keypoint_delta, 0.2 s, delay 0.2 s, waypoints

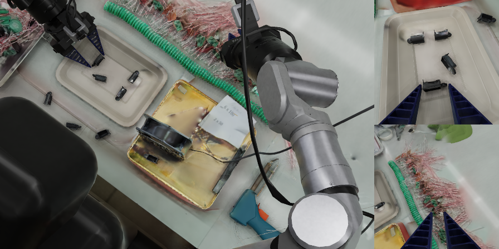R 103 978 371, -29 71 64, 91 1 41, 19. L -234 1178 380, 54 65 -53, -71 0 -71, 44. Camera 1197, 0 98 17, 100 0 0

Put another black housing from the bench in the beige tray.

R500500500505500502497500498 L525473490447536517456548524
